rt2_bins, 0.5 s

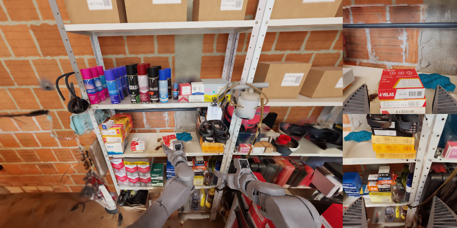R 360 -275 66, 77 -4 -64, -4 -100 1, 119. L 552 23 114, 96 16 -25, 17 -99 0, 118. Base. Camera -106 24 676, 89 0 -46, -1 -100 -2

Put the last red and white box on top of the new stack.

0 128 128 128 128 128 128 3 148 132 110 129 127 130 0 128 128 128
